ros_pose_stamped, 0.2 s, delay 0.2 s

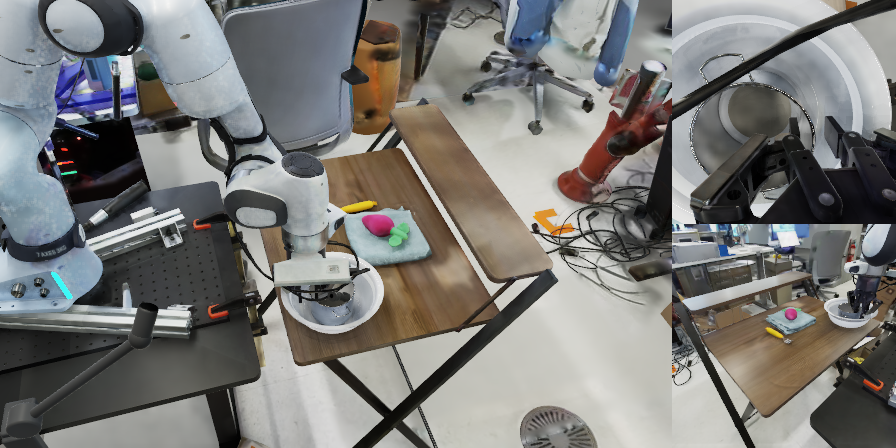R 466 -127 51, 0 1 -100, -99 17 1, 28. Camera 326 -897 984, 18 71 -68, 97 -25 0
pose: {position: {x: 0.4658, y: -0.1271, z: 0.0510}, orientation: {x: -0.646, y: 0.763, z: 0.005, w: 0.002}}
gripper: {position: 0.0284}

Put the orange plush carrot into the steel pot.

pose: {position: {x: 0.4783, y: -0.1062, z: 0.1163}, orientation: {x: -0.608, y: 0.794, z: -0.005, w: 0.012}}
gripper: {position: 0.0349}
